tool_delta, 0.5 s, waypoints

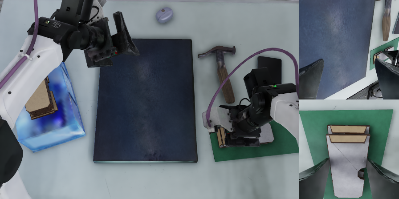R 250 849 253, -33 94 -5, -9 2 100, 61. L -74 705 426, 51 76 40, 83 -56 2, 84. Camera 880, 0 92 39, 100 0 0

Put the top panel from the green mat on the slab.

R537528456490501523488 L500500500500500500501
